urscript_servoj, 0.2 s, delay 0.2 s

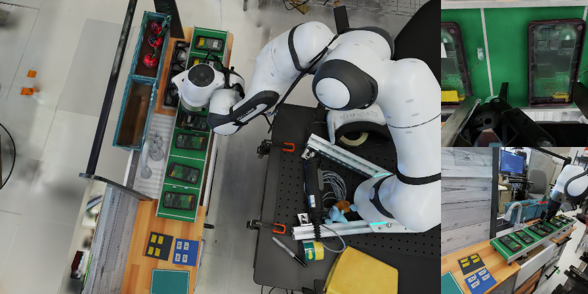R joints -42 56 23 -99 -39 159 4, 645 -191 94, 17 2 -99, -2 100 2, 74. Camera 455 201 1291, 5 -24 -97, -98 -19 0
servoj([-0.7264, 0.9847, 0.4011, -1.7310, -0.6752, 2.7711, 0.0784])
rq_move(43)

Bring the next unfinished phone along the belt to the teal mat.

servoj([-0.7455, 0.9875, 0.4294, -1.7514, -0.6727, 2.7721, 0.0404])
rq_move(52)
